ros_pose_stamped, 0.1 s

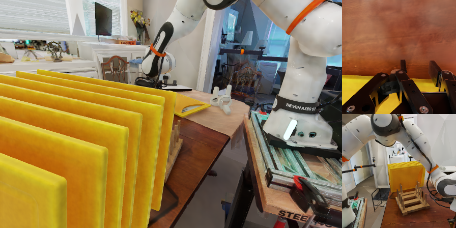R 598 -229 39, -9 -9 -99, 91 -42 -4, 38. Camera 258 657 420, 25 -88 -41, -95 -30 7
pose: {position: {x: 0.5985, y: -0.2290, z: 0.0389}, orientation: {x: 0.840, y: 0.539, z: -0.061, w: 0.015}}
gripper: {position: 0.0383}

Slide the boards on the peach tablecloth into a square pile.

pose: {position: {x: 0.6031, y: -0.2388, z: 0.0204}, orientation: {x: 0.841, y: 0.538, z: -0.046, w: 0.024}}
gripper: {position: 0.0384}
